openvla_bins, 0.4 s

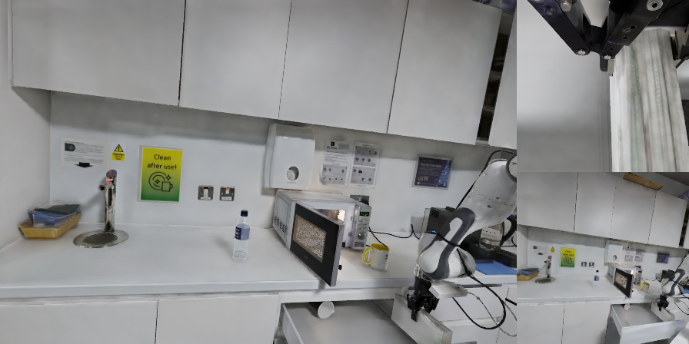R 625 564 968, -10 99 9, 97 7 25, 46. Camera 509, 11 -99 -11

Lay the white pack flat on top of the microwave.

130 107 126 129 128 129 18
